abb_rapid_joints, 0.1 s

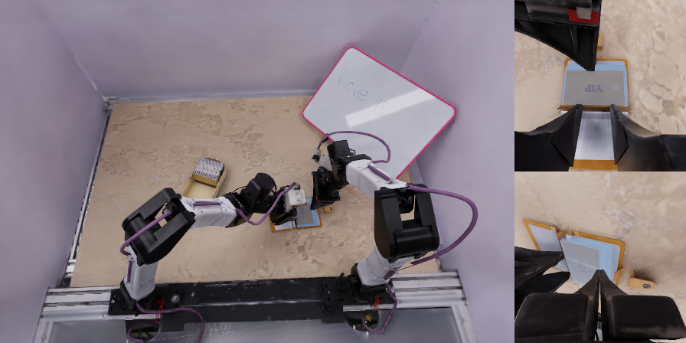R joints 7 97 55 -39 -22 6, 264 -207 30, 9 38 -92, 5 -92 -38, 0. L joints -54 117 62 22 26 18, 242 -142 35, 7 -87 -49, -100 -8 -1, 39. Camera -86 -27 938, 47 0 -88, -4 -100 -2
T_ROB_R: MoveAbsJ [6.9,96.8,54.8,-39.1,-22.1,6.1], vmax, fine, tool0;
T_ROB_R: g_MoveTo 0.0;
T_ROB_L: MoveAbsJ [-54.2,116.9,61.9,21.8,26.5,17.8], vmax, fine, tool0;
T_ROB_L: g_MoveTo 39.4;

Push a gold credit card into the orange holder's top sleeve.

T_ROB_R: MoveAbsJ [7.0,97.3,55.0,-39.6,-22.0,4.9], vmax, fine, tool0;
T_ROB_L: MoveAbsJ [-54.5,117.0,62.7,21.2,26.0,17.3], vmax, fine, tool0;
T_ROB_L: g_MoveTo 39.8;
